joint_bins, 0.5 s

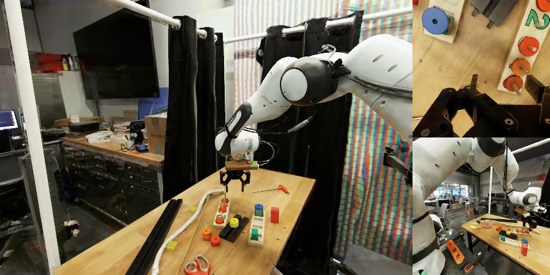R joints -8 46 -10 -91 13 138 16, 671 -197 92, 2 3 -100, 66 75 3, 66. Camera 108 480 561, 72 -65 -22, -68 -73 -5

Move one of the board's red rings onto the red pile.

127 167 129 183 130 111 145 224
